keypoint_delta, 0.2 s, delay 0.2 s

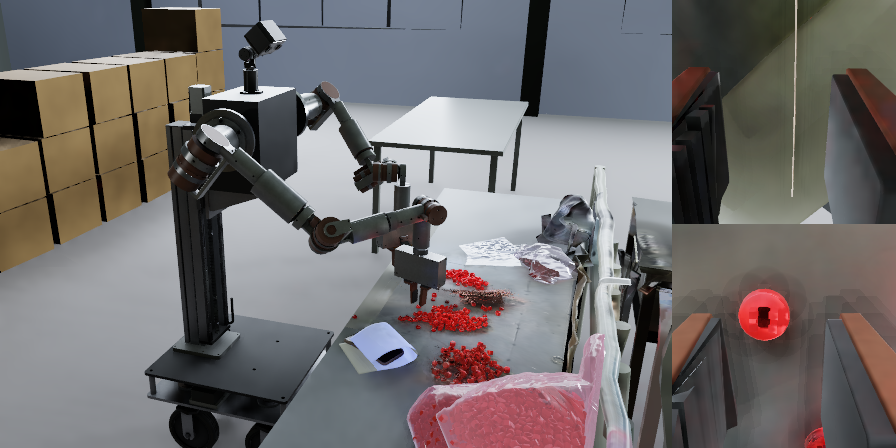R 235 835 1662, 0 100 1, 77 0 -64, 21. L 196 794 1837, 0 100 -1, -92 -1 -40, 22. Base. Head 0 50. Camera 866, 0 34 94, 100 0 0

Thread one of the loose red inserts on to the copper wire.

R501503503502501497496501502 L498507500506499502492499496 B500500500 E500500
